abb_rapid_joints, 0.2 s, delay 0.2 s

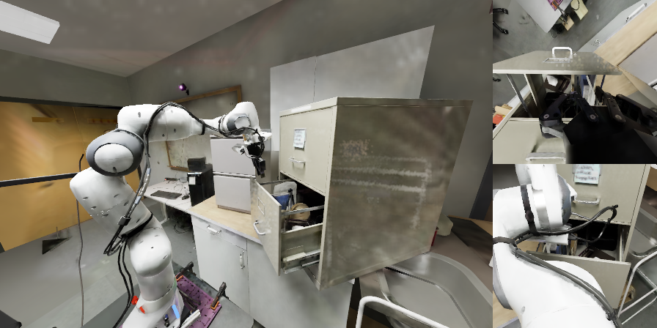R joints -16 -19 -5 -110 -6 104 22, 459 -211 460, 17 -14 -98, 67 74 1, 37. Camera -182 -539 686, 82 53 -23, 53 -84 -4
MoveAbsJ [-16.1,-18.8,-5.4,-110.5,-6.3,103.6,21.5], vmax, fine, tool0;
g_MoveTo 37.2;

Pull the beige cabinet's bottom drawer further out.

MoveAbsJ [-16.5,-21.6,-5.5,-121.0,-7.5,111.8,21.3], vmax, fine, tool0;
g_MoveTo 38.1;
